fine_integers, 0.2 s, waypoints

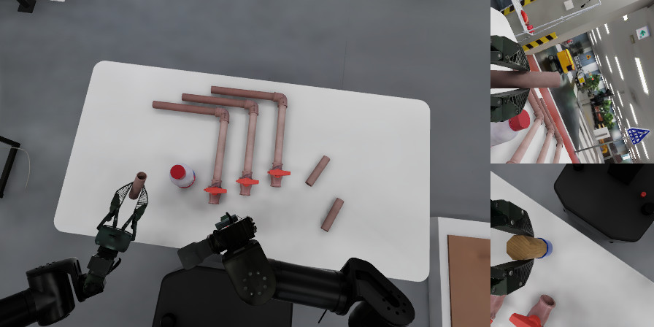R 335 -8 84, -1 5 -100, 83 56 2, 32. L 420 255 180, 98 -20 -5, -21 -91 -35, 25. Camera 358 -42 964, 20 3 -98, 14 -99 0
33477,-821,8446,-14503,-27507,-547,3180,42028,25541,18025,-21195,6073,-20853,2538

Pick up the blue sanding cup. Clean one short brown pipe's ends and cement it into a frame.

33556,-1100,7534,-14443,-27582,-295,0,41872,25891,18000,-21304,5779,-20810,0
